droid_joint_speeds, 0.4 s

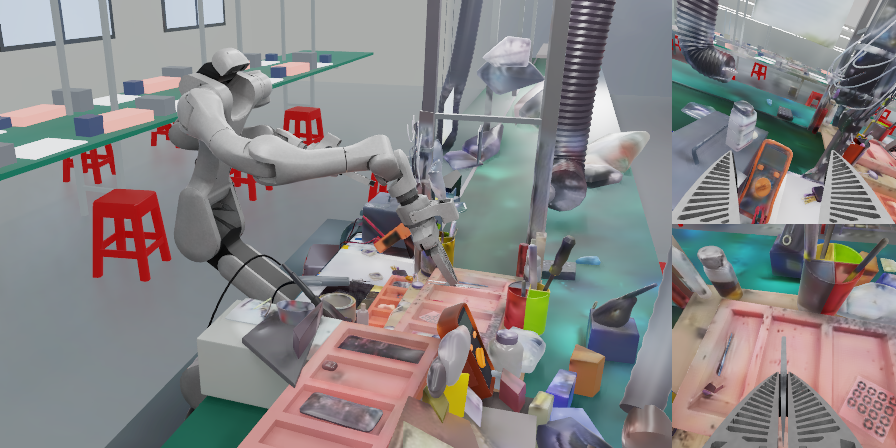R joints -3 -34 -62 -69 104 -59 -44, 724 -178 143, 49 6 -87, 13 -99 0, 7. L joints 141 -18 -11 -168 -18 31 -10, 358 275 242, 94 3 -35, 15 -94 31, 119. Camera 964 -1731 859, -32 88 -34, 94 34 0

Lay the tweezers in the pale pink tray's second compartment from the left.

[0.01, 0.02, 0.00, 0.04, 0.01, 0.00, -0.02, 1.00, 0.00, 0.00, 0.00, 0.00, 0.00, 0.00, 0.00, 0.01]
